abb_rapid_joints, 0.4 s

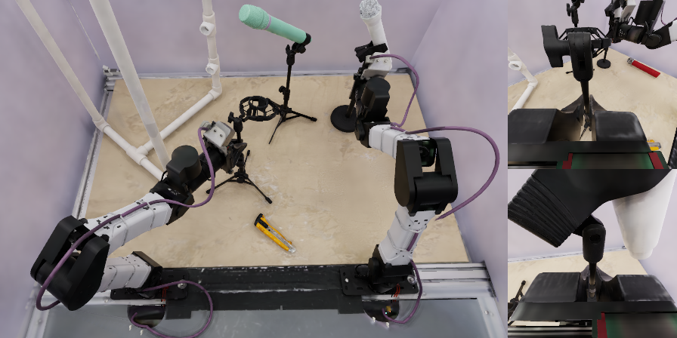R joints 3 107 64 39 12 1, 557 -306 188, 99 -14 -9, -14 -99 0, 10. L joints -35 71 31 37 7 -1, 317 54 211, 73 -68 -6, -68 -73 3, 9. Camera -176 29 964, 48 -1 -88, -2 -100 0
T_ROB_R: MoveAbsJ [3.2,107.4,63.6,39.2,11.6,1.0], vmax, fine, tool0;
T_ROB_R: g_MoveTo 10.0;
T_ROB_L: MoveAbsJ [-34.8,71.3,31.4,36.8,7.3,-1.0], vmax, fine, tool0;
T_ROB_L: g_MoveTo 9.4;

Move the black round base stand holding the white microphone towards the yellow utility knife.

T_ROB_R: MoveAbsJ [3.2,104.4,67.0,32.2,11.5,1.4], vmax, fine, tool0;
T_ROB_R: g_MoveTo 0.0;
T_ROB_L: MoveAbsJ [-42.5,74.1,45.1,26.4,1.5,-1.3], vmax, fine, tool0;
T_ROB_L: g_MoveTo 0.0;
